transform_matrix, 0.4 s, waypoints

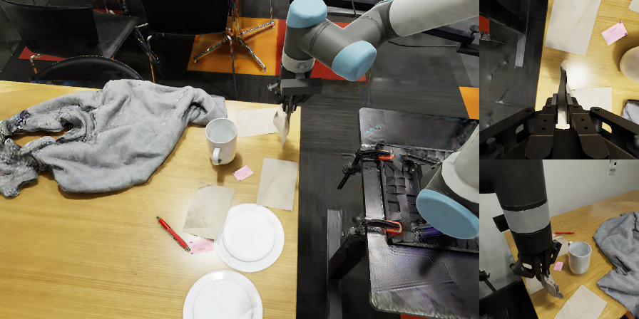R 418 -184 174, 0 0 -100, 98 17 0, 9. Camera 482 434 878, 6 -52 -85, -99 -12 0
matrix: -0.175 0.985 -0.003 0.418 0.985 0.175 0.000 -0.184 0.001 -0.003 -1.000 0.174; gripper: 0.009

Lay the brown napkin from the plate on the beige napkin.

matrix: -0.242 0.970 -0.005 0.424 0.970 0.242 0.002 -0.279 0.003 -0.004 -1.000 0.129; gripper: 0.000
